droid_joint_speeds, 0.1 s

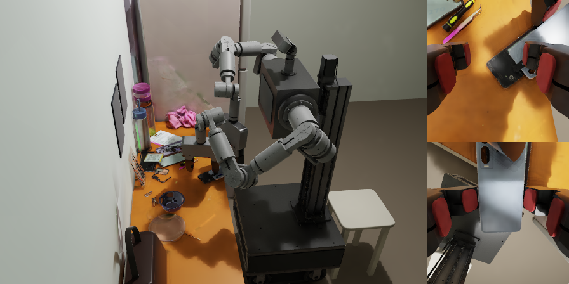R joints 10 115 148 68 -69 61 58, 251 -11 22, 5 -1 -100, 46 -89 3, 59. L joints -135 -95 145 -95 -51 97 26, 386 2 45, -5 -45 -89, -98 21 -4, 106. Camera 493 1561 1273, -8 -82 -56, -99 10 0

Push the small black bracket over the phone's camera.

[0.00, 0.00, 0.00, 0.00, 0.00, 0.00, 0.00, 0.55, 0.00, 0.01, -0.01, 0.03, 0.00, -0.01, 0.04, 0.00]
